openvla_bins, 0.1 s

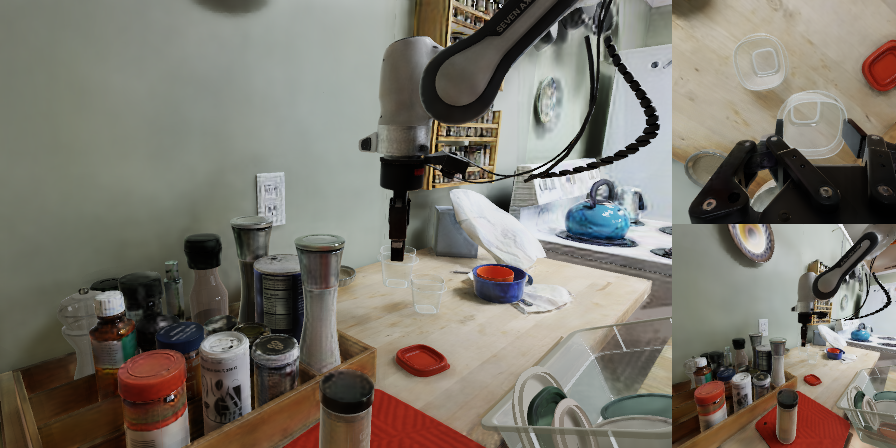R 110 49 699, -1 97 23, -20 23 -95, 62. Camera 325, 1 -98 -21

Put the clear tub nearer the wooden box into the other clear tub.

133 127 133 128 122 127 65
